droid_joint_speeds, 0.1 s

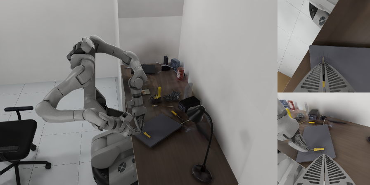R joints -150 -24 66 -141 32 -38 55, 287 -401 141, 66 35 -67, 47 -88 0, 0. L joints 17 -3 86 -85 52 -55 -58, 320 -273 48, 6 -35 -94, 83 53 -15, 2. Camera 122 -1543 1239, 12 82 -56, 99 -14 0

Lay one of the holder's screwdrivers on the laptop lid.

[0.00, 0.00, 0.00, 0.00, 0.00, 0.00, 0.00, 1.00, -0.04, -0.06, 0.01, 0.10, -0.05, -0.03, -0.02, 0.87]
